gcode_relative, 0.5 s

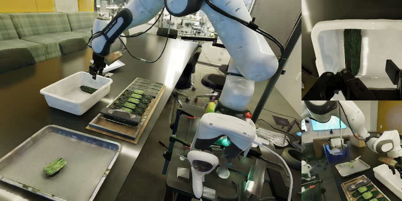R 749 -67 163, 24 -12 -96, -4 99 -14, 59. Camera 123 716 586, 28 -82 -50, -92 -38 12

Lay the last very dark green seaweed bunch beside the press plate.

G91 G1 X31.1 Y-21.4 Z-40.1 A-0.6 B-0.6 C-0.1 S57.6
